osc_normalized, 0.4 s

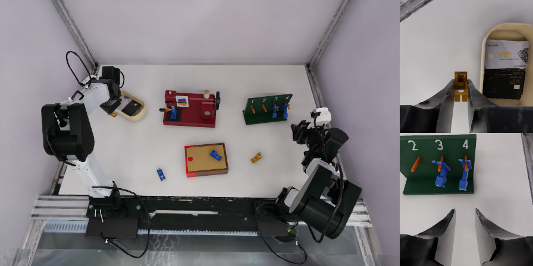R 305 -391 116, 96 13 -25, 14 -99 0, 24. L 393 391 91, 30 57 -76, 86 -51 -4, 14. Camera -147 -22 874, 48 2 -88, 2 -100 -1

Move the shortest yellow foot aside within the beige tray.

[0.000, 0.000, 0.000, 0.000, 0.000, 0.000, 0.43, -0.156, 0.014, -0.151, 0.024, -0.040, -0.437, 1.00]
